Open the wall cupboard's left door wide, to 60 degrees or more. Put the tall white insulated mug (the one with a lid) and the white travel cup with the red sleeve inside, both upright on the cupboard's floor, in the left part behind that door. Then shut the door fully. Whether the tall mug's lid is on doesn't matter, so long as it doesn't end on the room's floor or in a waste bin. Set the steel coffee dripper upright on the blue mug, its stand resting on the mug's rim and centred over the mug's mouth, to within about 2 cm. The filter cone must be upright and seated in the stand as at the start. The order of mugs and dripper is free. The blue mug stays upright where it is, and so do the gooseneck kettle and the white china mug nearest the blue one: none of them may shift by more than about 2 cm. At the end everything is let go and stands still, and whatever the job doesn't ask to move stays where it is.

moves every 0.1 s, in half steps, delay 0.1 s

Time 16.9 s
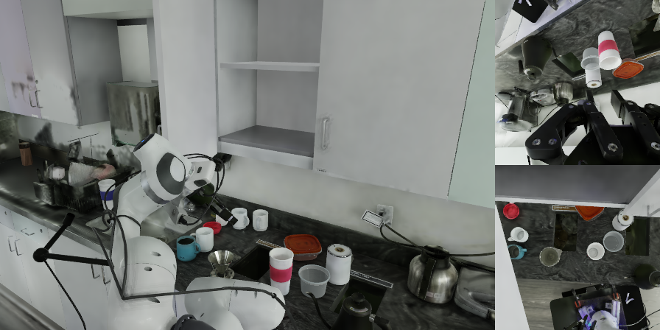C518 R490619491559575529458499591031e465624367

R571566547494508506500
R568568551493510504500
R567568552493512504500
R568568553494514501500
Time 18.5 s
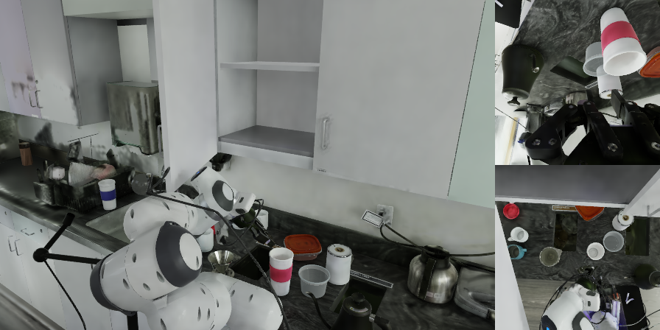C518 R521656521566574511486498599031e452594396

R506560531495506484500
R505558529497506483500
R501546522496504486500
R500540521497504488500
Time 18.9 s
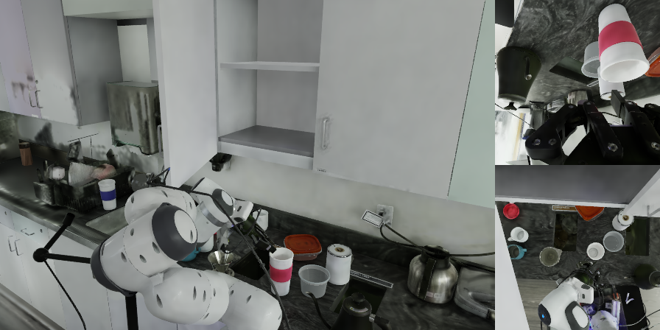C518 R522665525572569508490498600031e449590406

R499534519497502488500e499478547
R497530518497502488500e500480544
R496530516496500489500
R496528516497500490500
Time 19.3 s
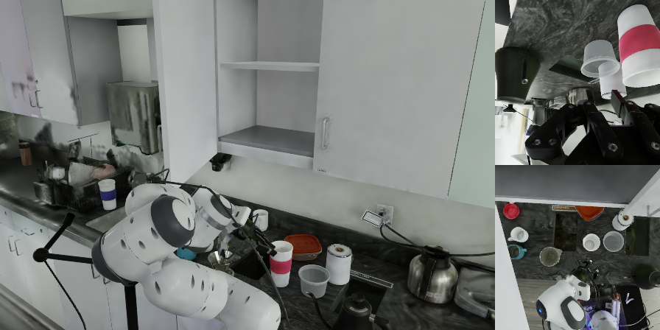C518 R523668527575566507492498600031e447588411

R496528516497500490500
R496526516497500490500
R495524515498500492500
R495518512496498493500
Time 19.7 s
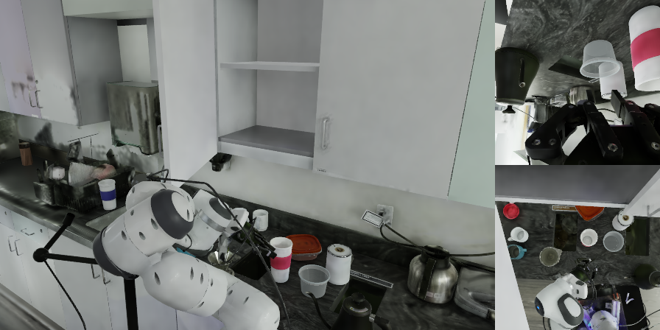C518 R523671528577563506494499600031e446587415

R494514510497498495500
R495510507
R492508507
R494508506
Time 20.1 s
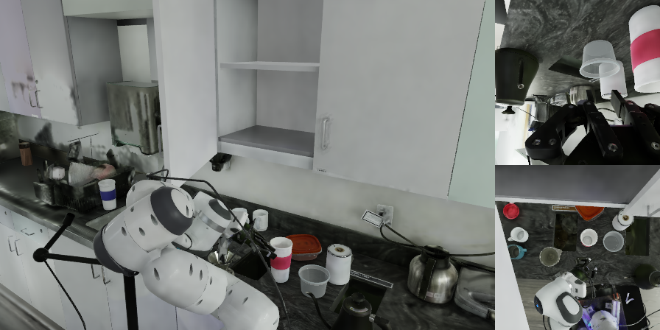C518 R524672529578562505495499600031e446586417

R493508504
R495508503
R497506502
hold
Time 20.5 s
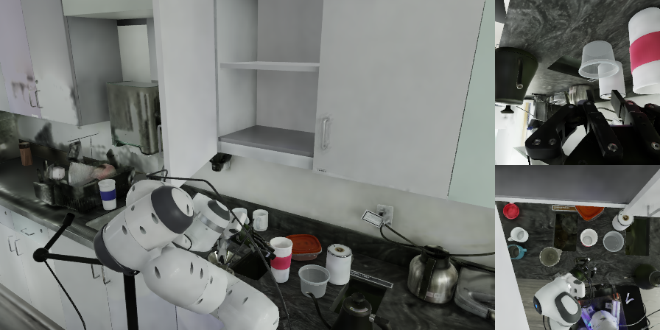C518 R523673529579561505493500600031e446586418

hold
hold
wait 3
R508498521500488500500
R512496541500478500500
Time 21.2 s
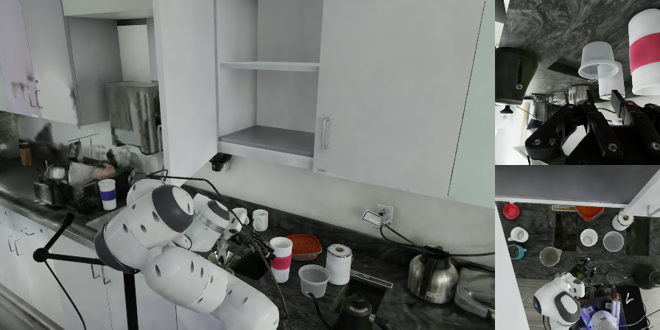C518 R523673530579561506493500600031e446586419

R522496561498468501500
R528498569497462502500
R529500562495462503500
R525504552495464503500
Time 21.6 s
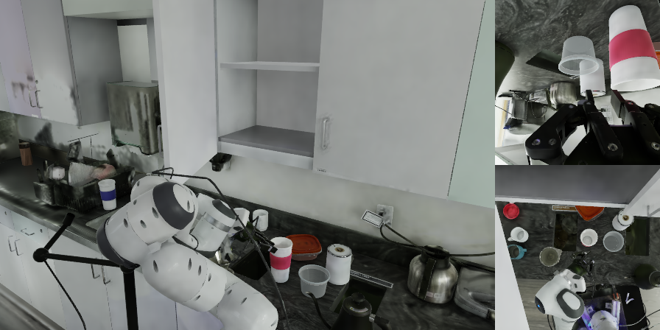C518 R525671541577560521476498597031e446585423

R520506535495472503500
R517508522494478501500
R530522515494484501500
R546536515496490500500
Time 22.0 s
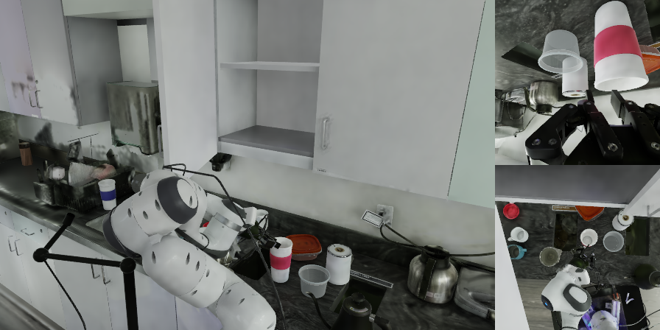C518 R528672547574561529465498593031e447583430

R556548514496494500500
R559554514
R546546515
R532532516
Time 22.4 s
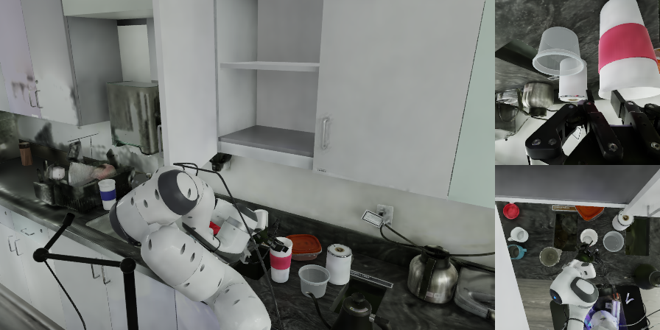C518 R536678549573562530462500593031e446582439

R517516513e508498537
R505504509e506496515
R499500505502500499469
R496498505502500499469
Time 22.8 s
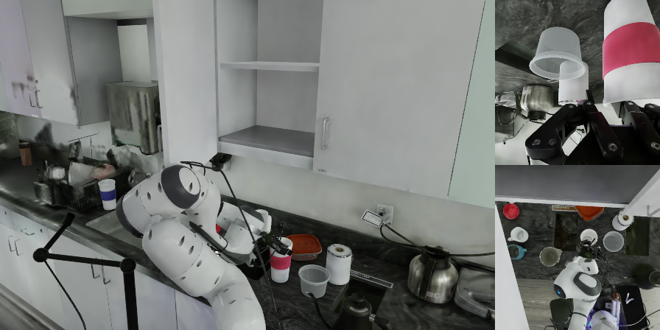C518 R539682550573562529462500593030e447582446

R499496503502500499472
R500496500501500497482
R502498499501500497488
R502498499502500499488
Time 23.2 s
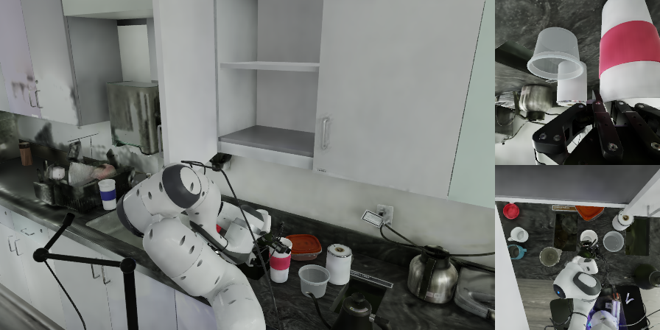C518 R539682551572562530462500592012e447582446

R502498499500500500488
hold
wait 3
R501474497
R501452497
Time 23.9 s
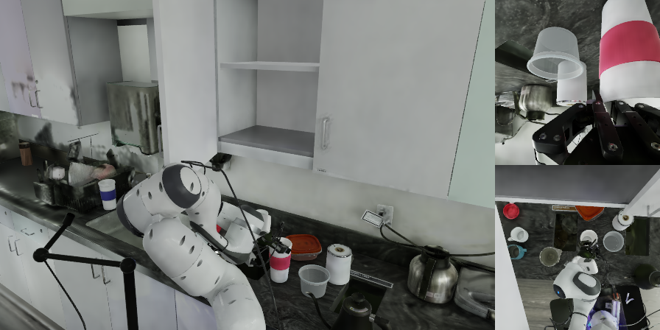C518 R539681551573562530462500592012e447582445

R498426497
R495412496497500499489
R491434496497500499490
R492458498497500499490
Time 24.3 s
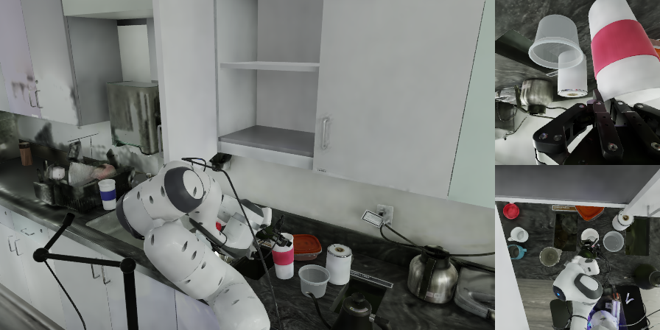C518 R539673551573561531462498593010e449580439

R495478496
R501484495
R503486494
R501486495
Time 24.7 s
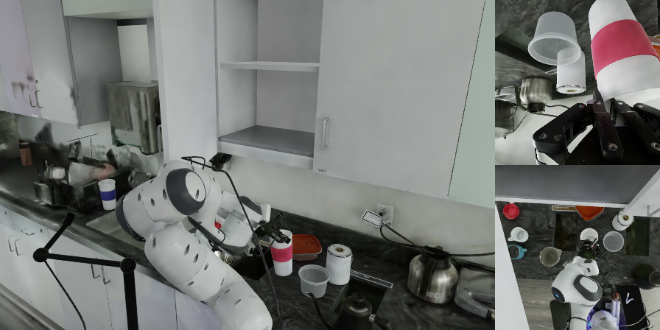C518 R538671551572562531462498593010e450580436

R501486497
R499488498
R500490500
R500496500
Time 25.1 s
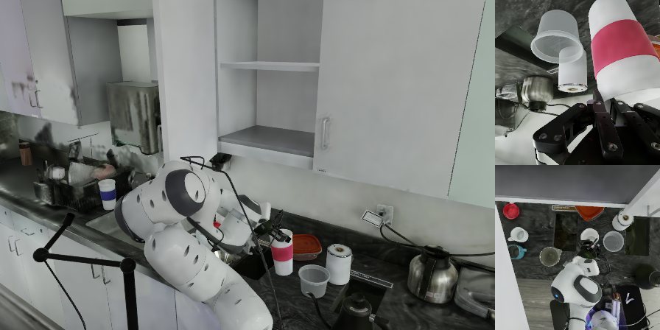C518 R538669550573562530462500593010e450580435

hold
hold
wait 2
R495476499501494502490
R487448498501490502490
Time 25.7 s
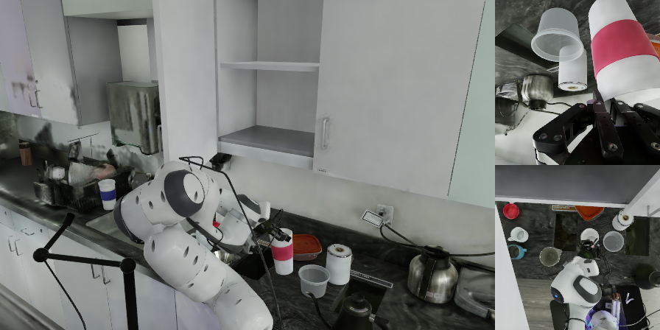C518 R538668550573561530462500593010e450580434

R477406500502482503490
R468376500503478505490
R461356504505476504490
R461346509505476504490
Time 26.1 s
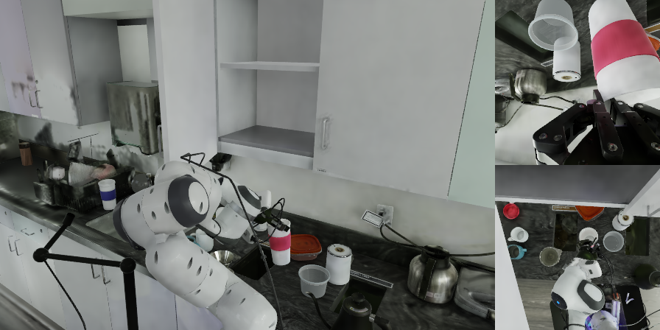C518 R535653551568563538453497588010e454580422

R462344510502476503490
R467346510502476503490
R473348509500478504490
R477350509500478504490
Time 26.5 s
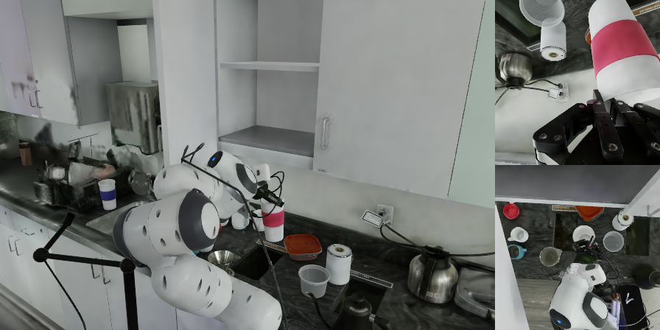C518 R530631553562563546444495583010e460582409

R480350505498478504490
R481348504498478504490
R483348503498480504490
R486348504498480504490
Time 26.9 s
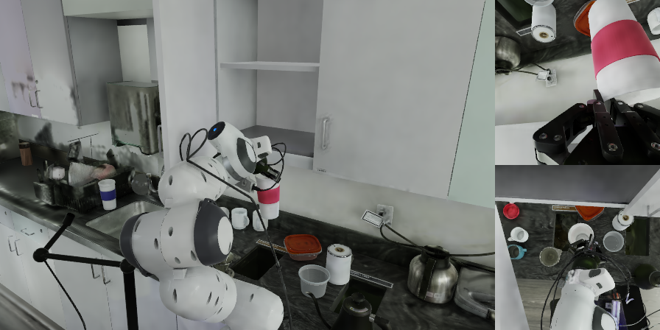C518 R526607552556564554435493576010e466583402

R488348507498480504490
R490348510498480504490
R490348519498482504490
R491348528498484504490
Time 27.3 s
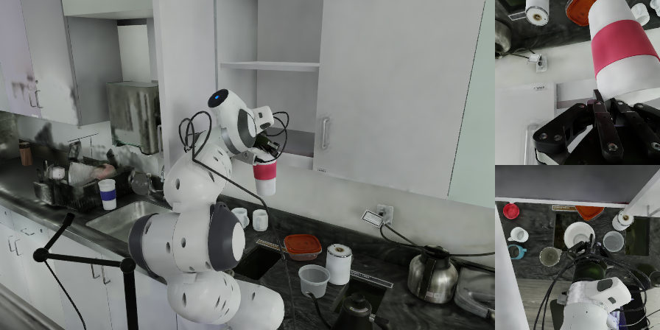C518 R523583549549564560428492569010e471582400

R491350544496488505490
R493352560496490505490
R495366584496496505490
R497382603496502505490
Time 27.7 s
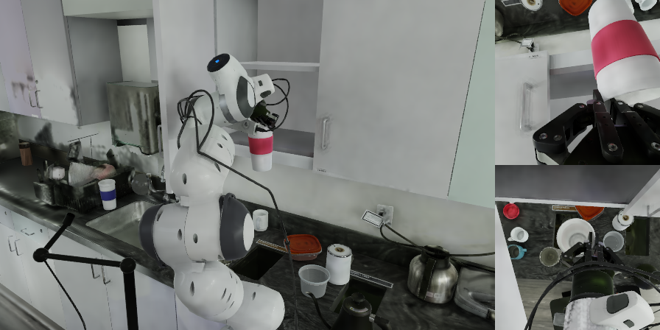C518 R519560549544564563423490563010e475579405

R501412622494508506490
R505438633495514507490
R515462639497520506490
R523476641499526505490
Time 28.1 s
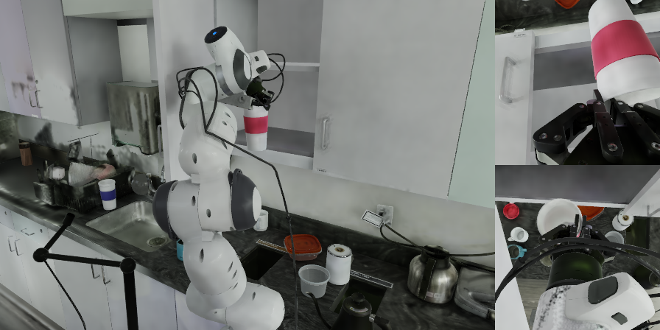C518 R515546560543566562423490563010e479573420

R532490641500528504490
R538498638502530503490
R547504634503528505490
R555510632505526504490
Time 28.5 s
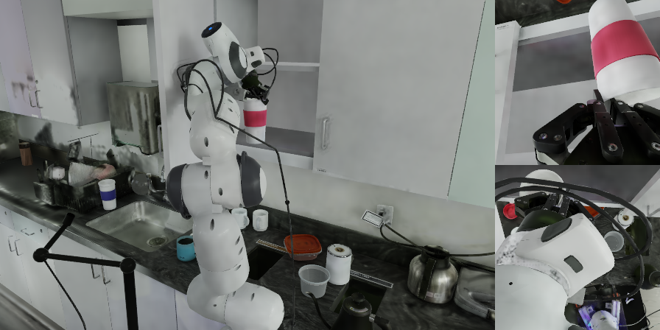C518 R515545575548567557429491570010e483569438

R566516626505522504490
R570520617505518504490
R561518594505516504490
R558520580505514504490
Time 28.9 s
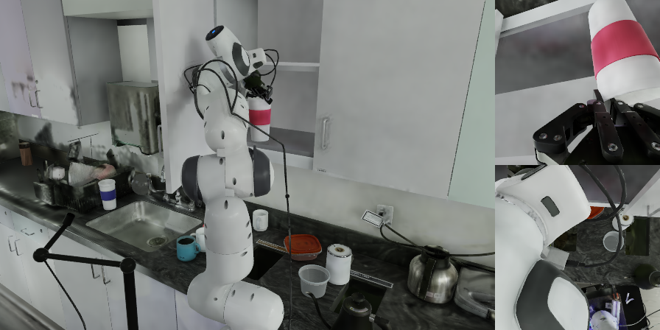C518 R521546588551567554434491575010e488570453

R552520567505512504490
R547520558505510504490
R540526546504510502490
R534532538504510502490
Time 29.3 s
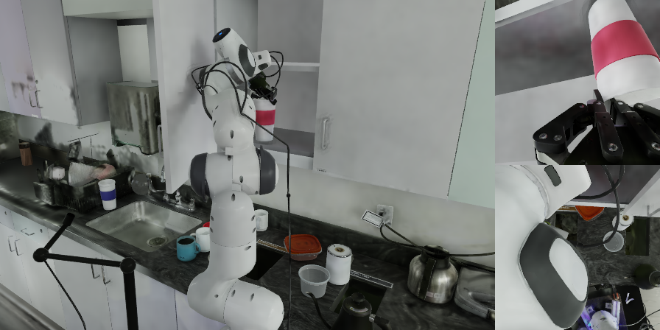C518 R525548595551568553436490576010e491571460

R527534531504508500490
R525528527504508500490
R524530525506508499490
R524534525506508499490
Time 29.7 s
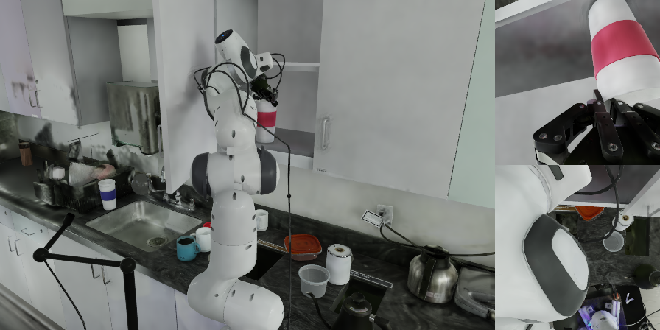C518 R526550596551568552436490576010e491572461

R523538524506508499490
R522540522506508499490
R520534519506508499490
R521528516506506499490
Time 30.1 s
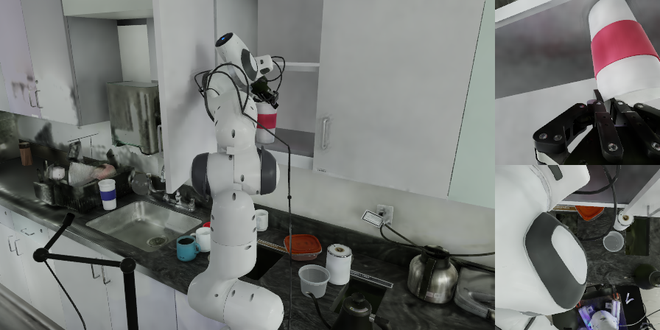C518 R526552597551568552436490576010e491571461

R521524516506506499490
R521522516504506500490
R521522516505506501490
R519522517505506501490
